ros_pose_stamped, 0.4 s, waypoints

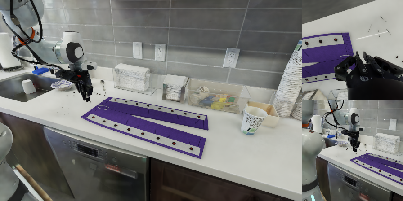R 471 252 63, -1 -3 -100, 3 100 -3, 24. Camera 28 -467 481, 74 47 -49, 55 -84 1
pose: {position: {x: 0.4715, y: 0.2521, z: 0.0629}, orientation: {x: -0.016, y: -1.000, z: 0.014, w: 0.007}}
gripper: {position: 0.0240}

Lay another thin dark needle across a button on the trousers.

pose: {position: {x: 0.3783, y: 0.2938, z: 0.0468}, orientation: {x: -0.124, y: -0.992, z: 0.002, w: -0.001}}
gripper: {position: 0.0236}
